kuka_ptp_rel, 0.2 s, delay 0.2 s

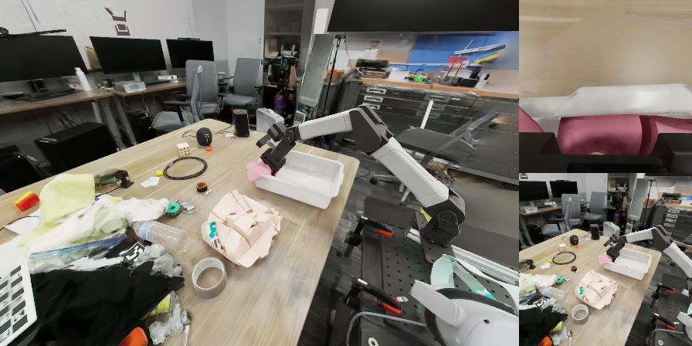R joints -15 150 123 -32 -7 -11, 566 -134 35, 52 -1 -86, -4 -100 -1, 32. Camera 307 530 541, 36 -73 -58, -89 -46 2

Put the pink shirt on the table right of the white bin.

PTP_REL {A1 -0.07, A2 -0.47, A3 -0.20, A4 0.00, A5 -0.17, A6 0.00}
GRIP(0.0)
